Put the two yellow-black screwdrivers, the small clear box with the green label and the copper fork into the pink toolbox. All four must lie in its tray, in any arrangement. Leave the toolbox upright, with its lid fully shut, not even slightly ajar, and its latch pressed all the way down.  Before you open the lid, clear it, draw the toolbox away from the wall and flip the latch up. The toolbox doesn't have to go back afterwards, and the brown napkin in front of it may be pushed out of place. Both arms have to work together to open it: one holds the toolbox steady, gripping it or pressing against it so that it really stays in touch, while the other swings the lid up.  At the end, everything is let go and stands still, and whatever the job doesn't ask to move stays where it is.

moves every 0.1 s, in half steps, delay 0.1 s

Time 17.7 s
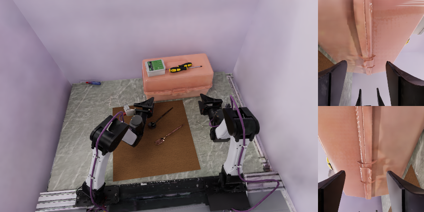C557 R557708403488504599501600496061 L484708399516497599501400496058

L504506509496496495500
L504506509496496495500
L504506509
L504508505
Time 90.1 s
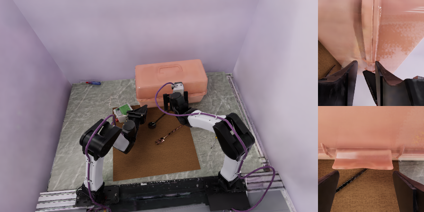C557 R516709399488543590599499513079 L475709389515505599501400505027

R499432509576504513500
R500446504573504511500
R504458500554504507500
R507458497539504505500
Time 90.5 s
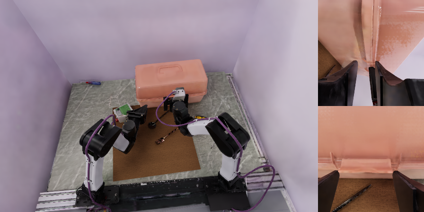C557 R515706401487515598599500514079 L475709389515505599501400505027

R508452495527504505500
R507460492520504502500
R509478489512502500500
R508488486508502498500
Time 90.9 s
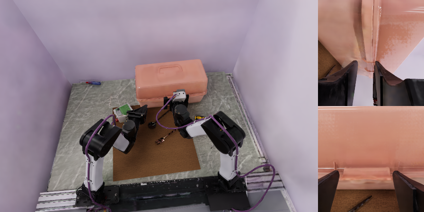C557 R515702402487503599599501513079 L475709389515505599501400505027

R507494488505502499500
R505494491
R502490497
R501494498
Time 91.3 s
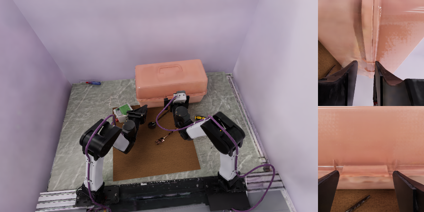C557 R516701401488501599599500512079 L475709389515505599501400505027

R501496498
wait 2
R498496499
R498496499
hold
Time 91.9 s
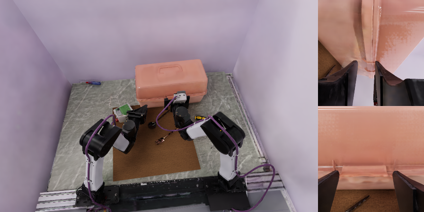C557 R516701400489500599599500511079 L475709389515505599501400505027

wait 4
R499504506
R497504512498498499500
R497502512
R498502511
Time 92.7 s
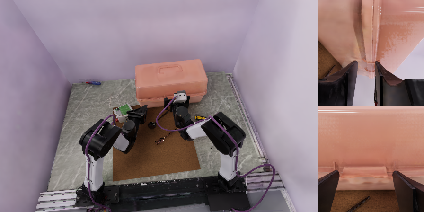C557 R516700400488500599599500512079 L475709389515505599501400505027

R498502511
R498500511
R498500511
R498500511
R497500510
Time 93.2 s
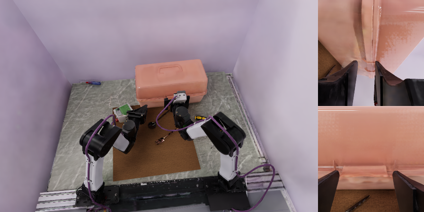C557 R516701400488500599599500512079 L475709389515505599501400505027

R497498510
R497498510
R500500507
R501504505
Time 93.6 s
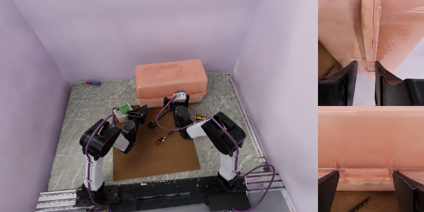C557 R515700401487500599599500513079 L475709389515505599501400505027

R502508501
R502508501
R500508500
R500508500
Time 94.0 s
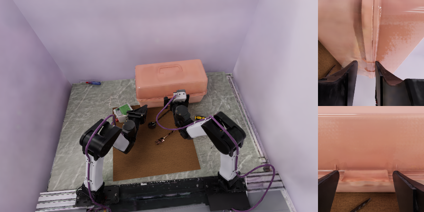C557 R516700402487500599599500513079 L475709389515505599501400505027

R500504500
hold
hold
L507498511
